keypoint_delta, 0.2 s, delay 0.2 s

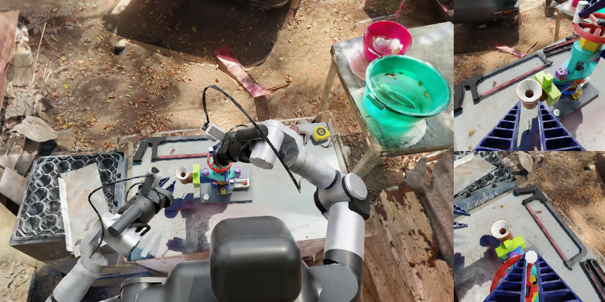R -66 902 447, -63 71 31, 44 0 90, 14. L -209 958 360, 39 50 78, 90 0 -45, 25. Camera 1204, -1 90 44, 100 2 0

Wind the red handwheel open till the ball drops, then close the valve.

R518500512503501506497501494 L500500500504500498496500502
